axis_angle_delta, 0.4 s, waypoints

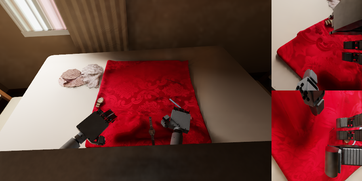R 351 -218 24, 13 13 -98, -58 81 3, 44, tips -59 -65 137, -69 -116 136, -47 -137 136, -6 -90 64. L 295 173 93, 3 7 -100, 97 -24 1, 84, tips -58 67 139, -76 160 130, -55 188 129, -11 105 32. Base. Camera 55 3 718, 62 -1 -78, -3 -100 -2

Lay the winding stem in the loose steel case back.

right position: 0.2 0.8 -0.1; rotation: 0.13 0.20 -0.97 1.2; gripper: 4.6; thumb: 0.0 0.0 0.0; index: 0.0 0.1 0.0; middle: 0.0 0.0 0.0; ring: 0.0 0.0 0.0
left position: 0.0 0.0 0.0; rotation: -0.95 0.04 0.31 0.1; gripper: 8.6; thumb: 0.0 0.1 0.0; index: 0.0 -0.1 0.0; middle: 0.0 0.0 0.0
base: 0.0 0.0 0.0
